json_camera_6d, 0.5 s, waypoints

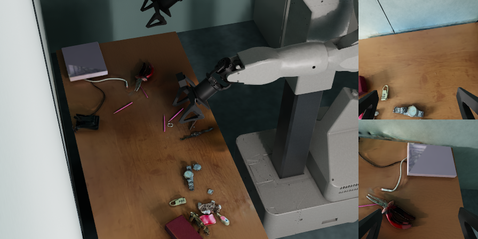R -131 -404 2227, -76 52 38, -26 -79 56, 89. L 0 -25 1834, -73 62 28, -21 -60 77, 89. Base. Camera 1544, 0 -71 -70
{"right": {"position": [-0.131, -0.404, 2.227], "rotation": [-0.594, -0.325, -0.736, -0.259, -0.789, 0.558], "gripper": 0.089}, "left": {"position": [0.000, -0.025, 1.834], "rotation": [-0.646, -0.507, -0.571, -0.210, -0.601, 0.771], "gripper": 0.089}, "base": [0.000, 0.000, 0.000]}

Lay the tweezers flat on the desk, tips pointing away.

{"right": {"position": [-0.131, -0.410, 2.221], "rotation": [-0.592, -0.327, -0.737, -0.259, -0.789, 0.558], "gripper": 0.089}, "left": {"position": [-0.001, -0.032, 1.827], "rotation": [-0.642, -0.510, -0.572, -0.210, -0.601, 0.771], "gripper": 0.089}, "base": [0.000, 0.000, 0.000]}
